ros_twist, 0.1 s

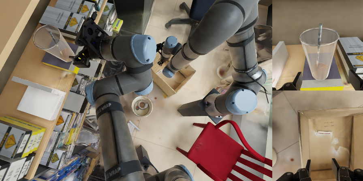R 468 -359 377, -3 -1 -100, 3 -100 1, 45. L 635 112 955, 78 45 -44, 50 -87 0, 87. Camera 280 116 1410, 15 -14 -98, -67 -74 0

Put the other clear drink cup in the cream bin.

right_twist: {linear: {x: 0.005, y: -0.005, z: 0.004}, angular: {x: 0.00, y: 0.00, z: 0.00}}
right_gripper: {position: 0.045}
left_twist: {linear: {x: 0.055, y: 0.039, z: -0.037}, angular: {x: 0.00, y: 0.00, z: 0.00}}
left_gripper: {position: 0.088}
